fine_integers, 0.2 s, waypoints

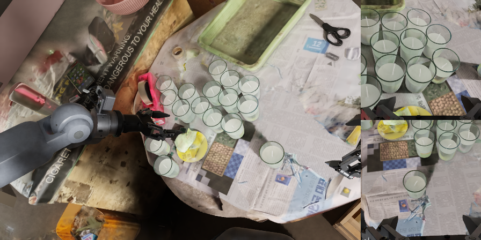R 348 -252 284, 22 43 -87, 89 -46 0, 89. L 441 159 188, 29 -55 -78, -71 -68 21, 90. Camera 160 -177 851, 37 40 -84, 13 -91 -38
34814,-25187,28414,-23990,-14666,-6266,8946,44075,15857,18761,24379,-9368,6944,8980

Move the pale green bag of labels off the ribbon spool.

34796,-25179,28439,-23973,-14634,-6226,8948,43591,16880,13064,26433,-10784,4701,8980
